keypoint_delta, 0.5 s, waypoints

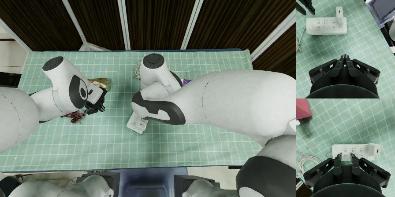R 27 746 302, 0 100 -1, -44 -1 -90, 32. L -208 732 251, 23 97 -12, -45 0 -89, 1. Camera 852, 2 92 38, 100 -2 0

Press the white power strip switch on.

R514524534486499473514500530 L500500500502500504498500496
